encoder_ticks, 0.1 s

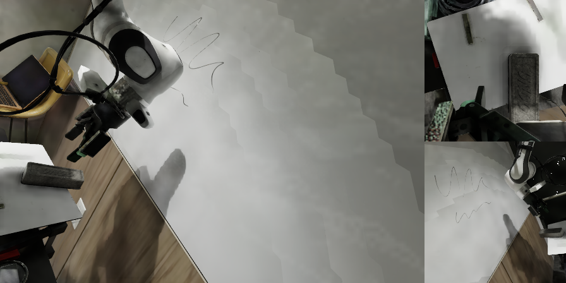R joints 0 0 -3 -142 4 120 7, 370 2 172, -37 9 -93, 21 98 2, 88. Camera 138 -462 499, 83 49 -25, 54 -65 54
2053,2047,2015,438,2096,3417,2125,88

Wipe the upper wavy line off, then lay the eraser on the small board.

2063,2138,2025,495,2112,3428,2150,88
